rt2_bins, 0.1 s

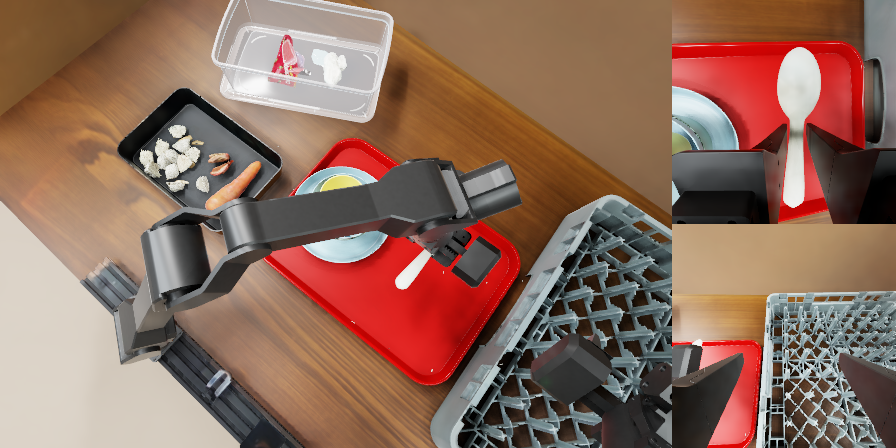R 351 -241 294, 76 3 -64, 3 -100 -1, 86. L 400 -3 115, 25 -16 -95, -2 -99 16, 14. Camera 154 0 762, 24 19 -95, 65 -76 1

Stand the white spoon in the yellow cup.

0 128 128 128 128 128 128 0 130 141 142 123 107 124 255
